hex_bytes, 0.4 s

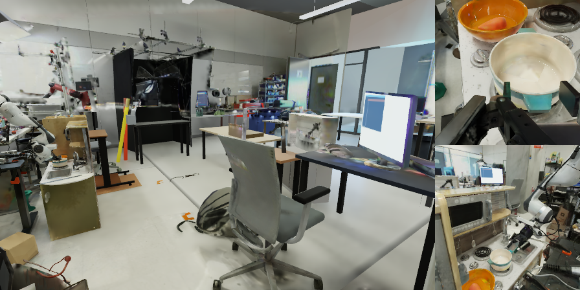R -1521 594 1990, -26 51 82, 95 1 30, 56. Camera 691, 0 22 98, 100 0 0

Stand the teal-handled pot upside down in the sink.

8008037F18117F68095B6
